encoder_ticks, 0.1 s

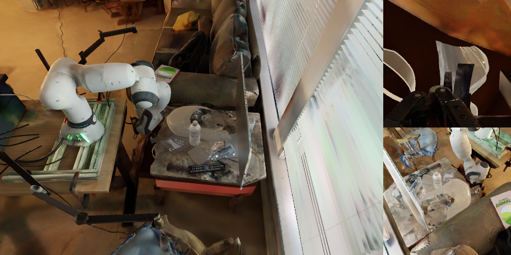R joints 3 86 20 -107 -138 157 126, 254 257 -161, 7 9 -99, -33 94 6, 52. Camera 508 -715 1112, 2 63 -78, 100 -3 0
2086,3026,2270,833,476,3832,3486,52

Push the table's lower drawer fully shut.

2043,2968,2273,760,402,3868,3484,37
